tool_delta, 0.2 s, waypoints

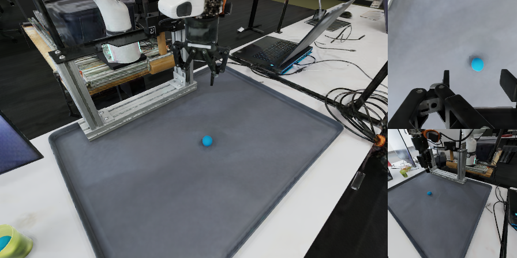R 21 283 462, 1 100 0, 97 -1 -25, 66. Camera 487, 1 72 69, 100 -1 0

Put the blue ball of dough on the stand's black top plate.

R475519538502499487501
